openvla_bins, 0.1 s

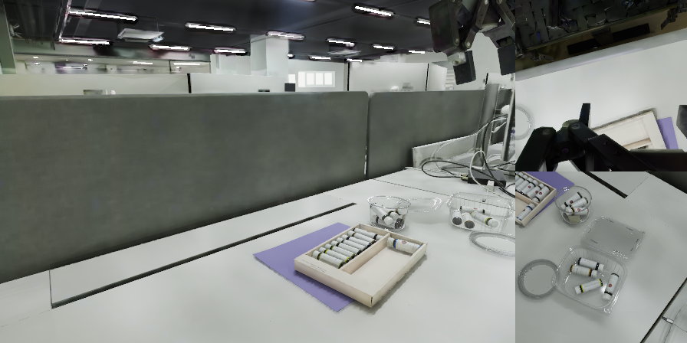R 305 -124 393, 23 97 9, -92 25 -31, 78. Camera 376, -3 -97 -23

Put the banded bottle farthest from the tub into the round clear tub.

142 132 146 131 130 131 195
